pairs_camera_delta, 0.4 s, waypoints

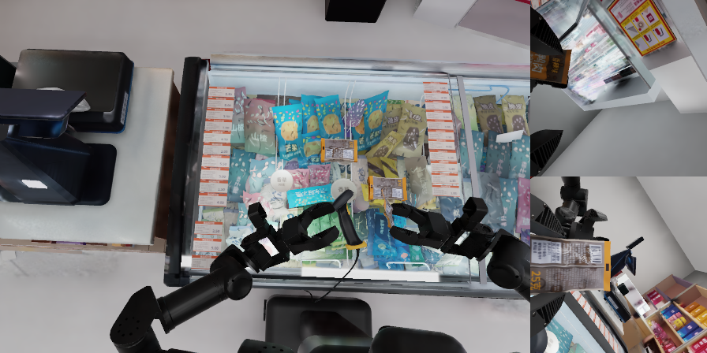R 323 111 889, -97 -23 -3, 13 -64 76, 67. L 176 97 824, 85 -43 -31, -6 51 -86, 86. Camera 1078, 0 -24 -97

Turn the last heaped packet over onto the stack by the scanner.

R: position x=+35 y=-40 z=+55 rotation rx=+11.2 ry=+21.5 rz=-16.1 grip=-11 | L: position x=-92 y=-4 z=+4 rotation rx=-0.1 ry=-0.9 rz=-0.3 grip=-1
